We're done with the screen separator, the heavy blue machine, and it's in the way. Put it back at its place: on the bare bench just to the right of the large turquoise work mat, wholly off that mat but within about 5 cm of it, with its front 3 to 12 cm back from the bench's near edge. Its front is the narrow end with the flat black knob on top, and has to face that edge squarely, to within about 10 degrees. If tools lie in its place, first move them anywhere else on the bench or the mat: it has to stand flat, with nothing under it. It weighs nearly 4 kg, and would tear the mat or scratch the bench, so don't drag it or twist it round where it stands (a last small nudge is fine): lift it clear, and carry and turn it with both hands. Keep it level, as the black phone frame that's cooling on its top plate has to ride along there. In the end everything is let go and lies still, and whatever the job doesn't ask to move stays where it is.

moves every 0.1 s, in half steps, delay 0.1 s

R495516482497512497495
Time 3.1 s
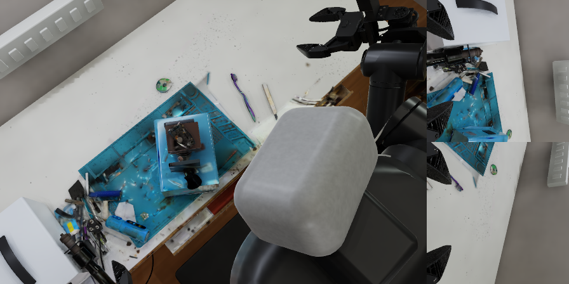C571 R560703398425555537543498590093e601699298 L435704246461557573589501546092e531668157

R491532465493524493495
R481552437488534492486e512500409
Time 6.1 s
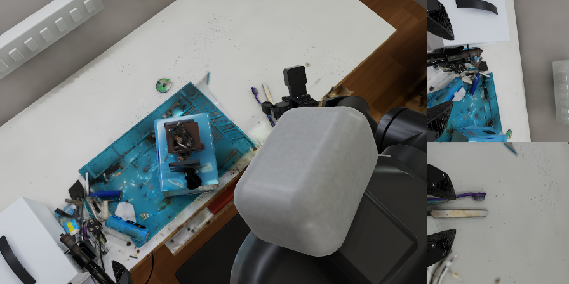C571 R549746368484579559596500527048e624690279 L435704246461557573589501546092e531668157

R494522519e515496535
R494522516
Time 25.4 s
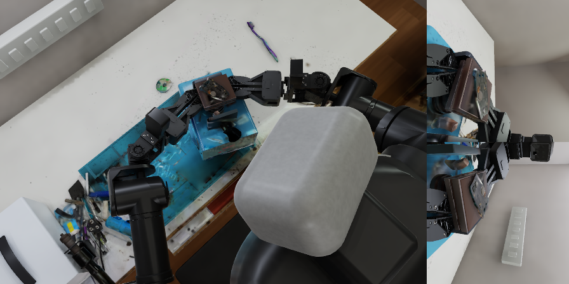C571 R505710362401515509507491599000e636680306 L497711360557518580580509441000e477696223

R543466581506480508500e477500552 L579446571511486497500
R541466583505480507500 L579442571511486497500
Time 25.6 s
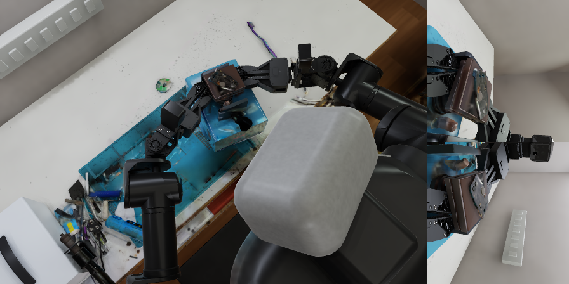C571 R510711369401515501499490600000e635679312 L502712366551518584584509447000e480697225

R542464585505480507500 L579438573512484495500
R539470580507482507500 L578444569514486494500e527494548
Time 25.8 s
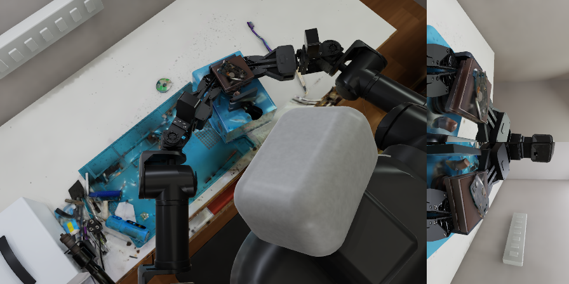C571 R515711376401515493491491599000e632679317 L508711373544518588588510454000e484697229

R535482574506484505500 L574454564514486494500e517490547
R525494560503488505500 L564464552513492498500
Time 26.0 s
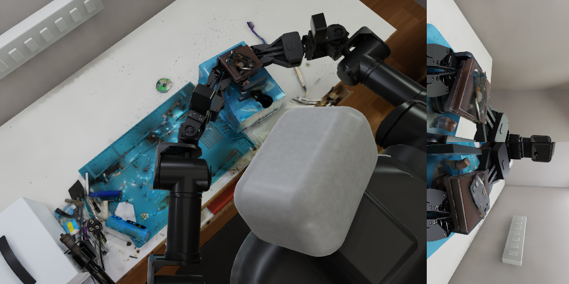C571 R521712384402516485483490598000e627679324 L514712380536518592592509462000e487697234

R517494553503490508500e441514539 L558460546512494495500
R506496538503494508500e445516526 L543460536514496494500
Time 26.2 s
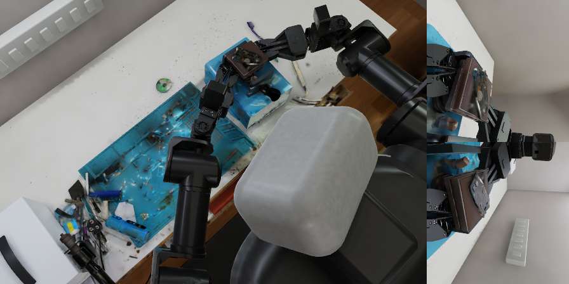C571 R524714389403515481479490597000e622680328 L518715383533518593593509465000e489696237

R499500528505498507500 L534462528514500496500
R494500516503500505500 L528462520514504496500e482488524
